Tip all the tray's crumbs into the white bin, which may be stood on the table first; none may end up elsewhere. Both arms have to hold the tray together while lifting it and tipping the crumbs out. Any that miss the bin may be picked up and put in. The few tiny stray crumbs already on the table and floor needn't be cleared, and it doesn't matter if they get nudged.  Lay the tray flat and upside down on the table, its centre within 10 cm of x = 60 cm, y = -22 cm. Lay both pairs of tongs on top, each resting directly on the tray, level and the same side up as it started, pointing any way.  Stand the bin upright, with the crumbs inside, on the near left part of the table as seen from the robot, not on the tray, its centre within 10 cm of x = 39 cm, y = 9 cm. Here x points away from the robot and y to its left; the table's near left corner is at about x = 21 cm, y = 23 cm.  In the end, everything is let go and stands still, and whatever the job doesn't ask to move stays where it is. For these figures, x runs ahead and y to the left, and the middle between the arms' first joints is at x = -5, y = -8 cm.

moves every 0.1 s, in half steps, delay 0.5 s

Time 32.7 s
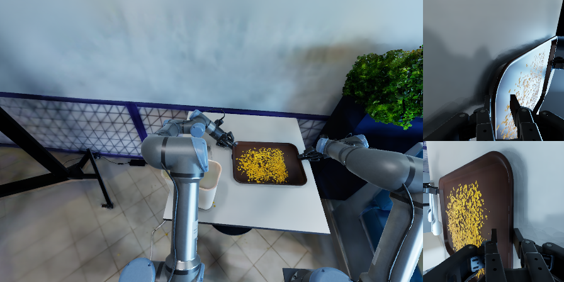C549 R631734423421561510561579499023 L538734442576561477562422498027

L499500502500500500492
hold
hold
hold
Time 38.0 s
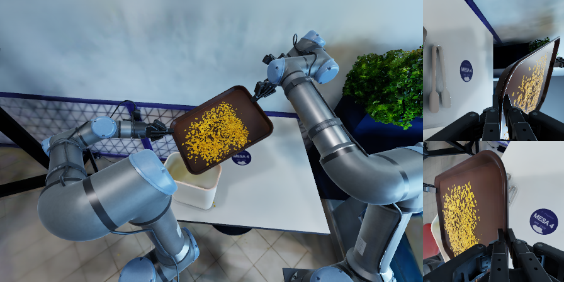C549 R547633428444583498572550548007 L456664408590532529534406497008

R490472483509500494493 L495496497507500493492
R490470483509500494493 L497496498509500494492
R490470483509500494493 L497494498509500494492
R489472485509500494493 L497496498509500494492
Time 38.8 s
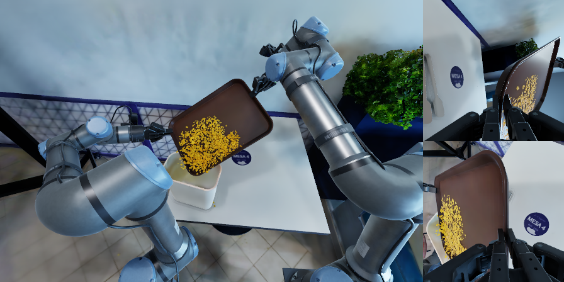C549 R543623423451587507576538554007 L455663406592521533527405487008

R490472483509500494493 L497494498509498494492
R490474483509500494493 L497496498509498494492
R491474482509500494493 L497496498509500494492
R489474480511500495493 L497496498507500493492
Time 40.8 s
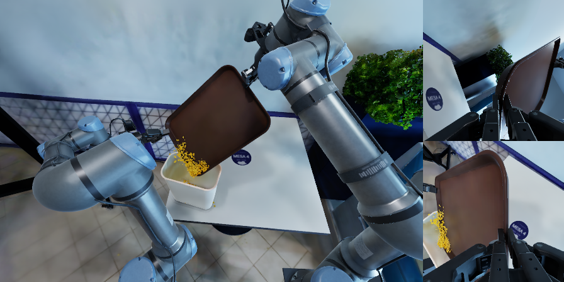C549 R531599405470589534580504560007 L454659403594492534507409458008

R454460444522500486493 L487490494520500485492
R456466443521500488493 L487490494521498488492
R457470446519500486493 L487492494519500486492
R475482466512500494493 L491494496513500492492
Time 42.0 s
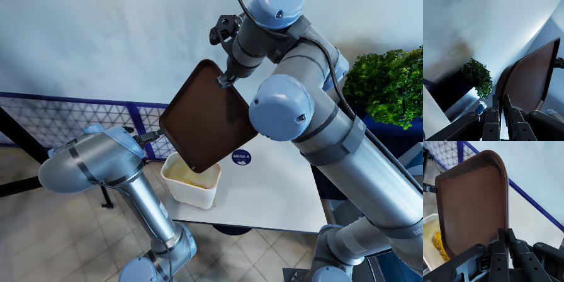C549 R515584385485581557578474557007 L449655401590466529492424436008

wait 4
R471486497505490493493 L481500485503490492492
R441474494509478487493 L464502468507478486492
R409468488513468477493 L444508447512466479492
R400470482514464476493 L442512440513462477492
R393474472515462474493 L442516433514460476492
R395478466514462476493 L448520430514462476492
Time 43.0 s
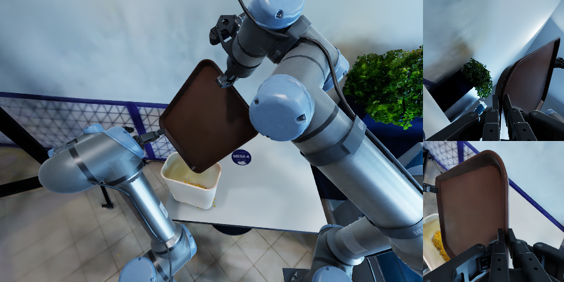C549 R514584385485581557577474558007 L449655401589466530492424436008

R405484461513466477493 L458522434512466479492
R417490462512468479493 L466522440511468481492
R453494477506482487493 L481514465508480488532
R478498492503492495493 L490508486503492495532
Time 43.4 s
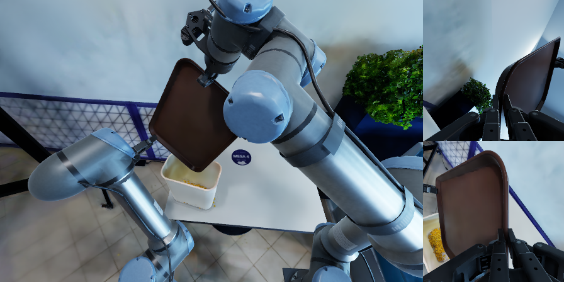C549 R496578381483578560558458570007 L439657390575451545497430428008

L482516488500500500532
R497502501 L469530474498500499520
R512482501499498497493 L461532468500504500522
R524466500501494496493 L467524475500512500515
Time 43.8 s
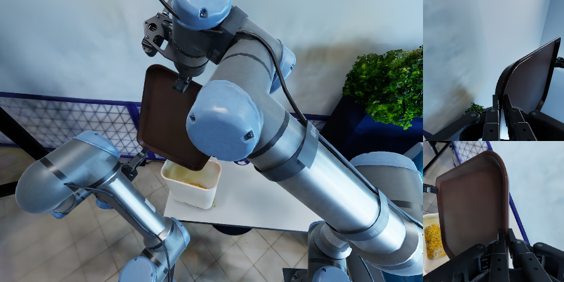C549 R480576375480576562537447576007 L433661379558439554504436423008

R540452508502490494493 L480492494501534503526
R545450516502486494493 L493468507498550503515
R551464552503482492493 L504452519496568509510
R546492581502480489493 L507454522492572512500
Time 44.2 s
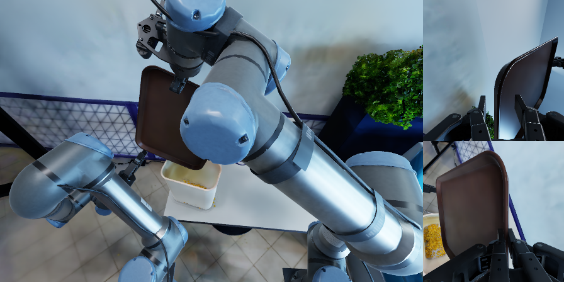C549 R481575375480575563537447576007 L429665375558439554503436423040

R547522615504478488493 L509460526490574518500
R545532626504476488493 L511468527489572519500
R547542632504474488493 L514478529487570525500
R546544631504474488493 L516484530485570529500
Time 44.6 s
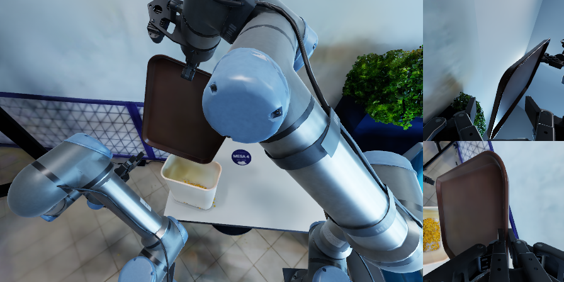C549 R489565378478575562529445578007 L426662376572441536484435426066

R548552628504476488493 L520492531482566536500
R547556625505478489493 L520498531483564539500
R550562622504478491493 L523506533484560545500
R549568619504478491493 L524510536484558547500
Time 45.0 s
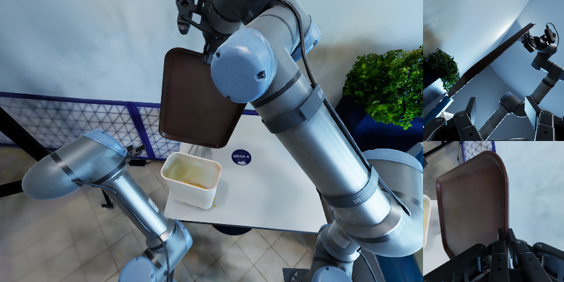C549 R498569400474576560513441580007 L428656380588453501461427444066

R550574617502478489493 L527518538485554553500
R551576613505478489493 L529522539487550557500
R553580614504478491493 L530530540491546559500
R552580611504478491493 L534534543493542563500
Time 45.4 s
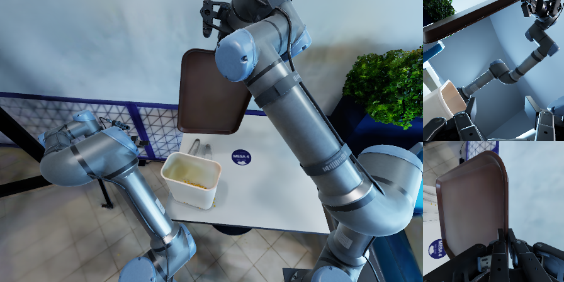C549 R508578423471576558497438579007 L432655386591474467463412469066

R552584611504480491493 L537544545495536567500
R553582610504480491493 L538548548498532569500
R552586590507482493493 L541558550504526571500
R550590571511484495493 L544562552508522573500
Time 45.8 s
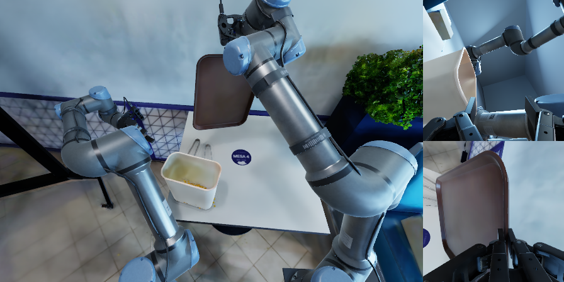C549 R517591443467576556482437575007 L437659393580501440490402485066

R545600526516488501493 L550570554512514574500
R544600499522492508493 L551572557518510573500
R542606456527496514493 L554582559523504572500
R543608437530498516493 L556584560529500571500
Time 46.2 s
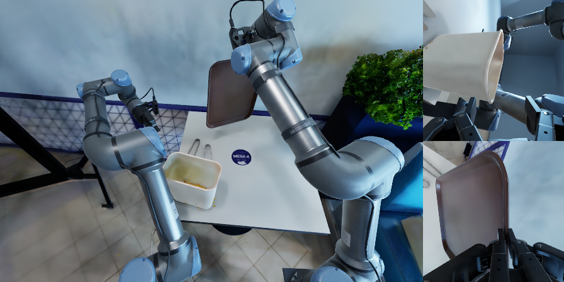C549 R528606463465576554469436570007 L443668402558531425530406484066

R549602412532500517493 L560592561534492567500
R551590404532500517493 L562596565538488565500
R559572390532500517493 L565602564542482558500
R563562381532500517493 L565604564543480554500
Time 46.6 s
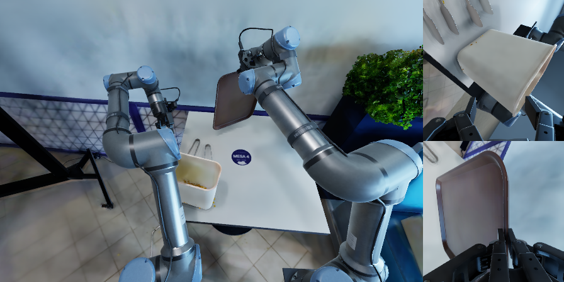C549 R536625465459568561468427560007 L452683413530560426568432472066

R559548390527500514493 L556588553539480539500
R549542408524500511493 L547572545533482530500
R527522450513500506493 L524536521519490515500
R512510479505500503493 L512512508507496507500
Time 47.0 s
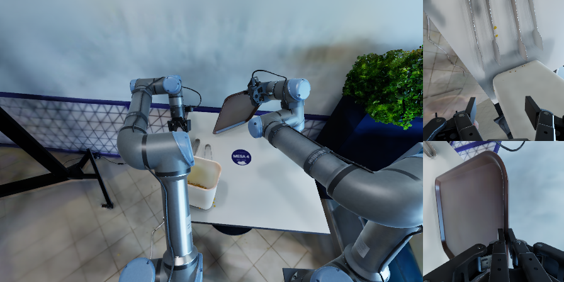C549 R545643448453549573476413543007 L464701425504583445590473466066

L498494499
L500494500
hold
hold
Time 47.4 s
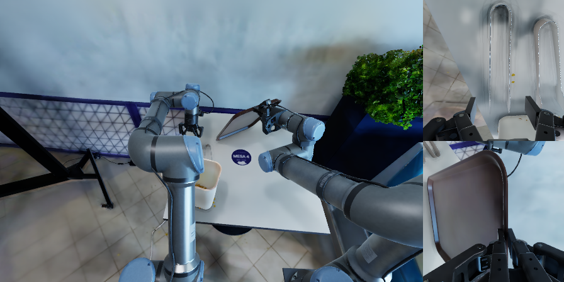C549 R554651430449534579484406529007 L472716434491593463597500475066

hold
hold
R503506495500498500514 L497520483501502498500
R504510491498496499512 L494542467
